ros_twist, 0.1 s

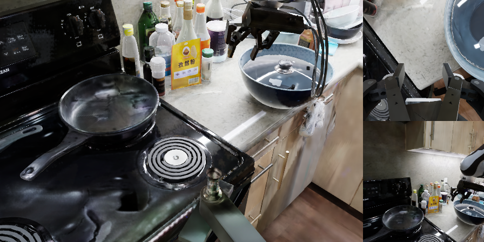R 646 -81 216, 25 7 -97, -51 -84 -19, 61. Camera 82 571 667, 61 -48 -63, -62 -79 0

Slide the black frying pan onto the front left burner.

twist: {linear: {x: 0.019, y: 0.150, z: -0.005}, angular: {x: 0.13, y: 0.00, z: -0.28}}
gripper: {position: 0.056}
